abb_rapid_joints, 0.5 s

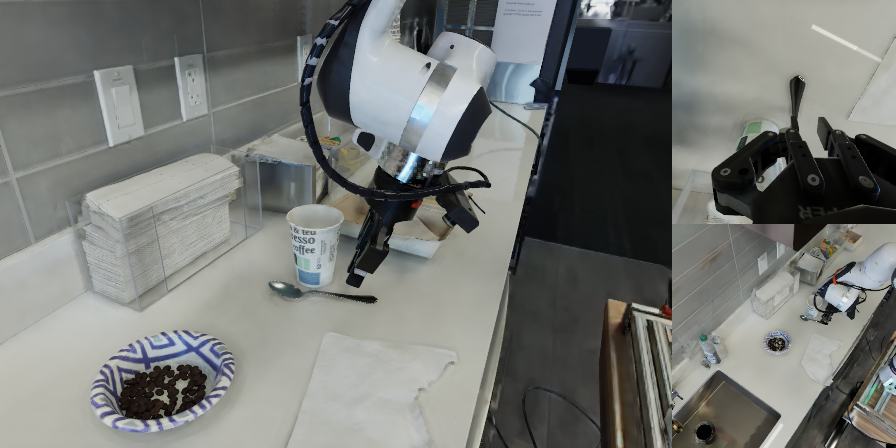R joints 13 14 -17 -146 81 166 -104, 461 -71 56, 31 15 -94, -38 93 2, 28. Camera 237 459 435, 39 -80 -46, -89 -45 2
MoveAbsJ [12.6,13.5,-16.8,-146.2,81.3,166.0,-104.3], vmax, fine, tool0;
g_MoveTo 27.7;

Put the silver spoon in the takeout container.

MoveAbsJ [12.2,14.6,-16.8,-145.4,82.2,166.2,-106.5], vmax, fine, tool0;
g_MoveTo 28.5;
